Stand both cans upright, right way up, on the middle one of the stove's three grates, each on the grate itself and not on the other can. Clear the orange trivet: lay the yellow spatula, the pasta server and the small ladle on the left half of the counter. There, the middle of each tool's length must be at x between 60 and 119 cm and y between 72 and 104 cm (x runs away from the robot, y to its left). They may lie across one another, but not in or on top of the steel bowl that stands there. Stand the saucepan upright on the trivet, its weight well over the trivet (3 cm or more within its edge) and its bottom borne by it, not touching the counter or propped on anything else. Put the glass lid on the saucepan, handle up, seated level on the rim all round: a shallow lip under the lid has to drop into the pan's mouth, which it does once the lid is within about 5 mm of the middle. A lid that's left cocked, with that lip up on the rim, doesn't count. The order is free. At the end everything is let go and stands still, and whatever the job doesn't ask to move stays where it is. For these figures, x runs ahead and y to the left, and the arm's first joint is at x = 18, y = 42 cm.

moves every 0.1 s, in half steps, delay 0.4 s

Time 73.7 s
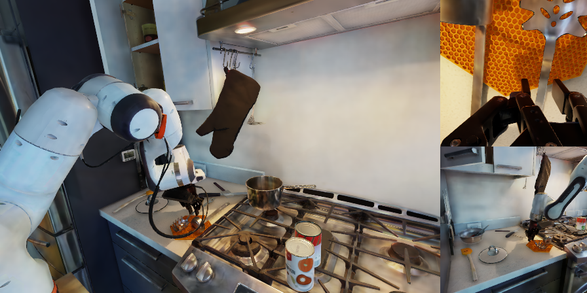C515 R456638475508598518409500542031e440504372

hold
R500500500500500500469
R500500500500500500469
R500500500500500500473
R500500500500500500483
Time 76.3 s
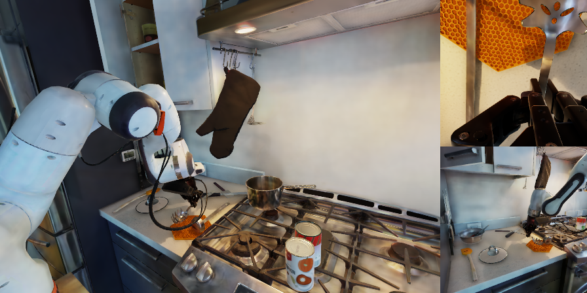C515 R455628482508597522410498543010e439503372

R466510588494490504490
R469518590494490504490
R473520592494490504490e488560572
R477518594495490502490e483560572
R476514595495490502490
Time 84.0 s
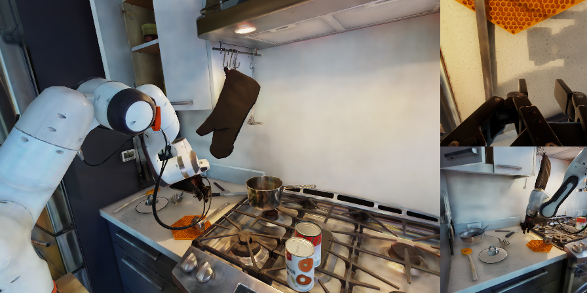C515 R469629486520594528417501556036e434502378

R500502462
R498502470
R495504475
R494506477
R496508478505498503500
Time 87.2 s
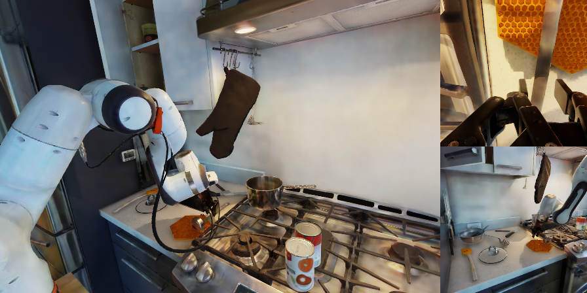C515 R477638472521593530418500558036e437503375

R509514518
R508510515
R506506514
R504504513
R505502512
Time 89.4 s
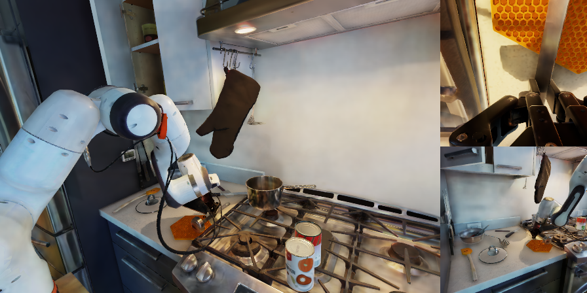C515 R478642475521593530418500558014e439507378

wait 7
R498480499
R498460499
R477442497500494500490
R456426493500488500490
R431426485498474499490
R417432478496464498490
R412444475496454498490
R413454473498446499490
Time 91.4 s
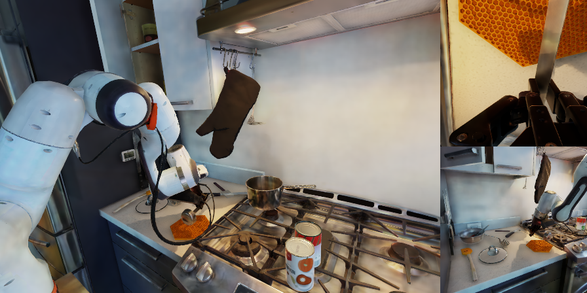C515 R462631476513592536407499536014e436499371

R415484490502440501490
R416488493504440502490
R418492494502440501490
R419494496501440503490e539526468
R418494498501440503490
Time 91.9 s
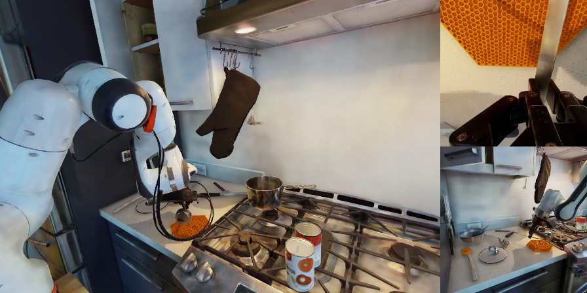C515 R446628474501592539400500501014e439497364

R416492502501440503490
R416490502503440504490
R416490506503440504490
R417490509503438504490
R418492514503438504490
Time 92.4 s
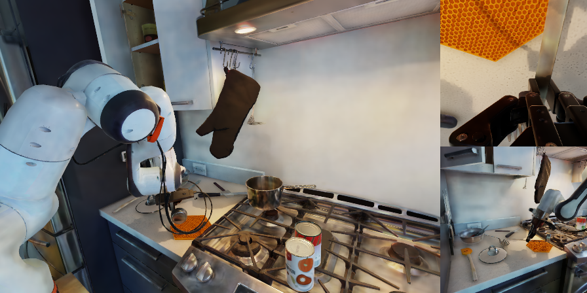C515 R430628473487592537406500466014e444501359

R420494520504438506490
R422498530504442506490
R418504537504444506490
R415510542502452505490
R415512544502460505490
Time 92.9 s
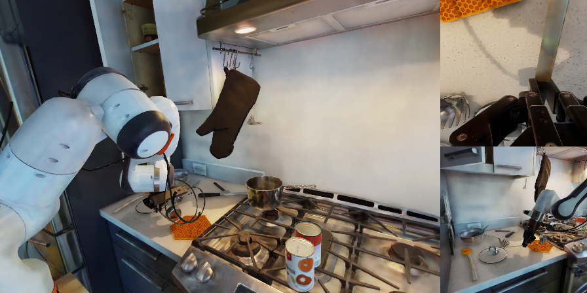C515 R411629472474592529427500432014e450509360

R441506537503474504490
R453510534501482503490e490520546
R466516527502488501490
R470516527503492499490
R478508525503494499490
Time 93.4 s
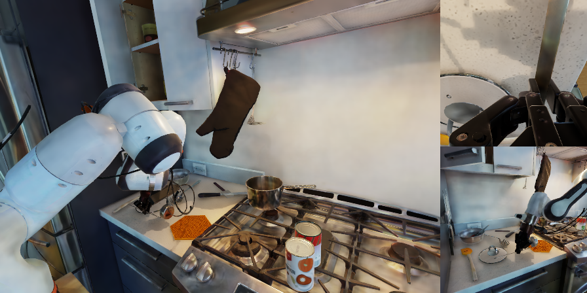C515 R395632476464591522446499416014e453517366

R485508526
R492508525
R496510525
R496510525
R496506525
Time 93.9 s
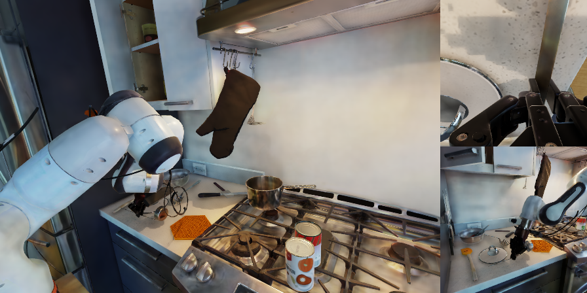C515 R388637478464591519451498413014e451520373

R499504524
R502504523
R504506522
R505502521
R504498522
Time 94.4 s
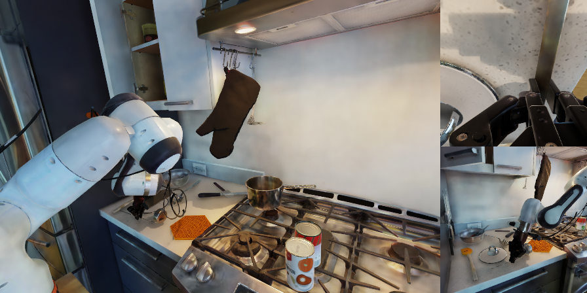C515 R386641478464591518451498413014e450521376

R504492522
R504490522
R504490522
R505490521
R504492518
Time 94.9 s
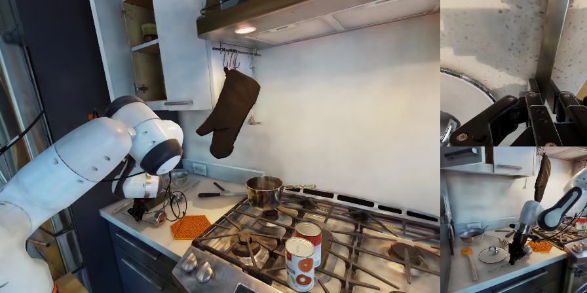C515 R386643478464591518451498413014e450522377

R503494513
R499496506
hold
hold
hold
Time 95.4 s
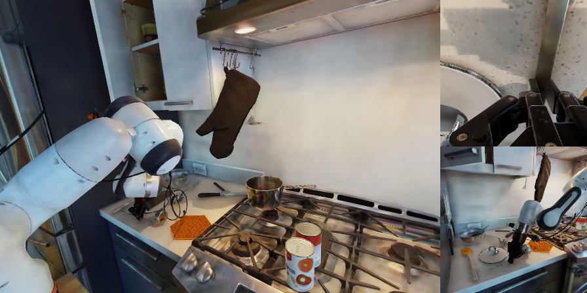C515 R387642481464591520450499413014e450523378

hold
R501500498500498500517
R501500498500498500517
R501500498500498500516
R501500498500498500507
hold
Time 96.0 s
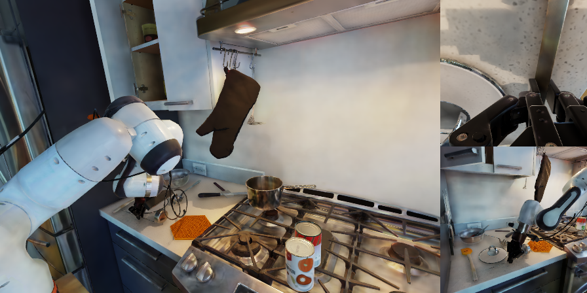C515 R387642481464591520450500413014e450523378

hold
hold
hold
hold
hold
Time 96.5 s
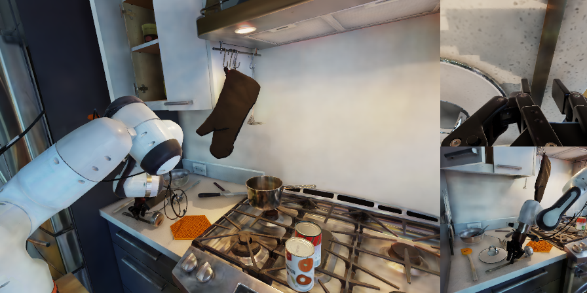C515 R387642481464591520451500413031e450523378

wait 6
R507480495
R514464489
R533446483499502502500
R548436473
R563436465499504502500
R570440460498504499500
R575446455498506499509
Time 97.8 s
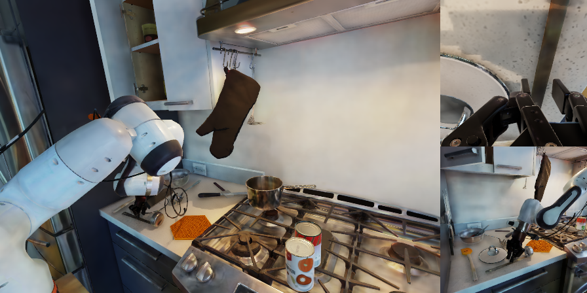C515 R388639482463591521451501413031e451522376

R573452454497508496509
R576456453497510496506e494448429
R576458453497510496500
R578462453497510496500
R581466452497512496500
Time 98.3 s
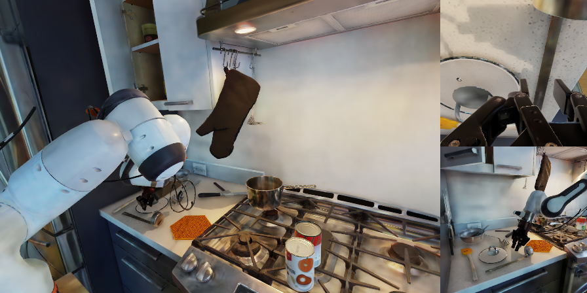C515 R402626479461589525448501415040e456519361

R581470452499512497500
R581474452499512497500
R581478452498512499500
R582480454498512499500
R581482456498512499500e484470449
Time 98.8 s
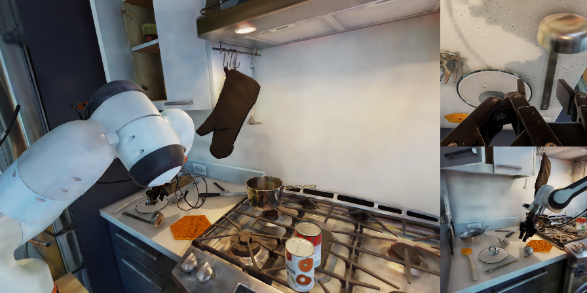C515 R417618474462587531441503419040e458517348

R579484460498512499500e486474452
R578486461497510501500
R580486462497510501500
R583484466499512502500
R584482471499512502500
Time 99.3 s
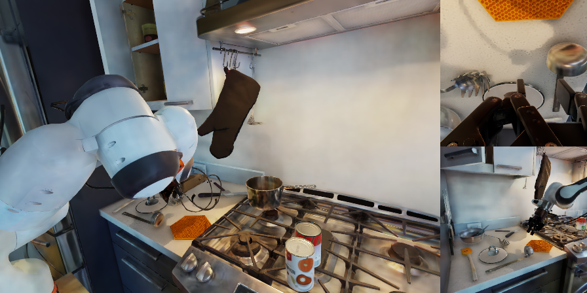C515 R435613468464586536434505425040e459515335

R584482476501512503500
R583480479501510503500
R582480484503510504500e496500478
R582480486503510504500
R583480487502512505500
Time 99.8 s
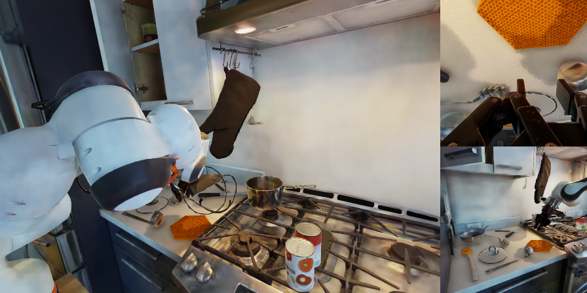C515 R450611463467586540429506430040e458515327

R585480488502512505500
R584480489502512505500
R585478492503510504500
R584478494503510504500
R585478496503510504500
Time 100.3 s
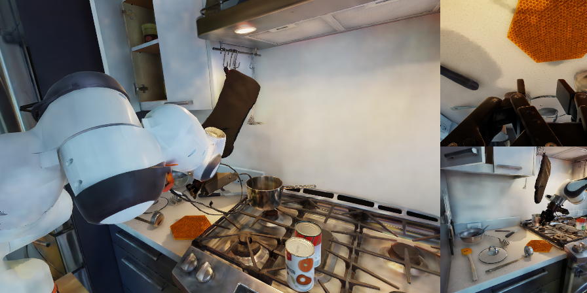C515 R469606459470584545423507436040e457516321

R585478496502510505500
R586478499502510505500
R588480500502510505500
R588482505503510504500
R588484507503506504500
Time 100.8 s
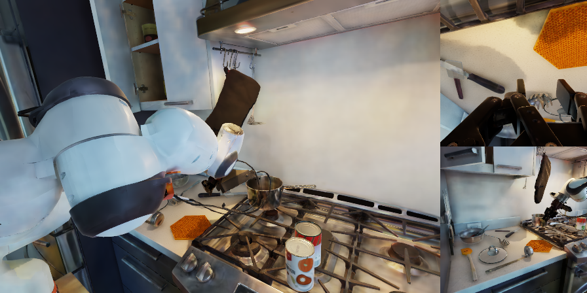C515 R484602458474583550419509442040e458518319

R588488512500504504500
R590492517e517514554
R592498522498502504500e519516564
R565502522
R560506524
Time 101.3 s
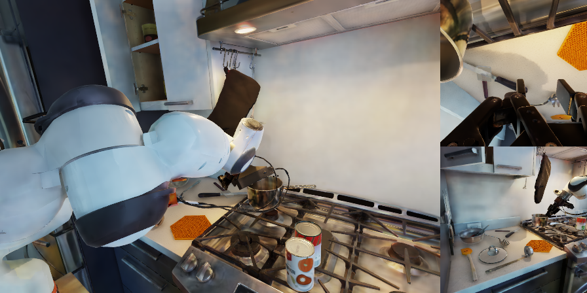C515 R503597456476581554415510448040e460522319

R553508525
R553510523
R539510520
R532514521
R526516520
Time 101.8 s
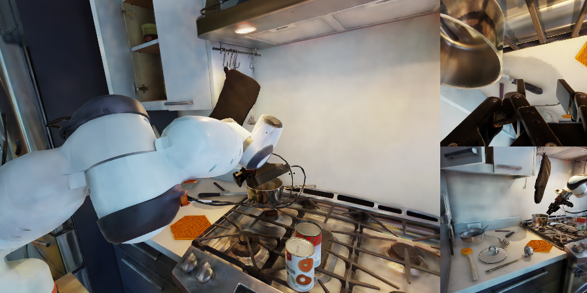C515 R516596458477580555414510449040e462526325

R524516519
R522516518
R519512516
R513514518
R511516519
